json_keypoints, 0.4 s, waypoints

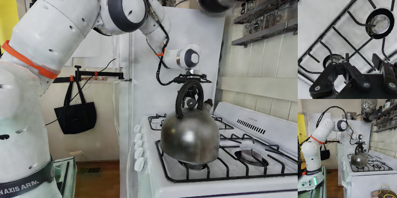R 689 199 116, 0 2 -100, -46 89 2, 57. Camera 159 -394 290, 41 90 -17, 91 -41 3
{"arm": {"points": [689.0, 196.7, 235.9, 706.2, 164.6, 115.2, 671.0, 233.4, 116.6]}}

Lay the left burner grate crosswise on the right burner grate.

{"arm": {"points": [695.3, 204.6, 164.1, 712.4, 170.3, 44.0, 678.6, 239.7, 44.2]}}
